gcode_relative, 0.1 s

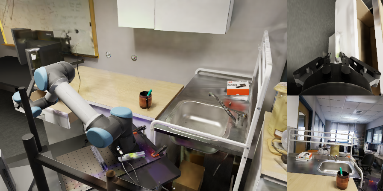R 720 395 -76, 56 -24 -80, 46 -71 53, 32. Camera -890 395 748, 77 -46 -44, -51 -86 0

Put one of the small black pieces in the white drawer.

G91 G1 X-3.5 Y-0.3 Z3.1 A0.6 B-1.3 C1.9 S32.1
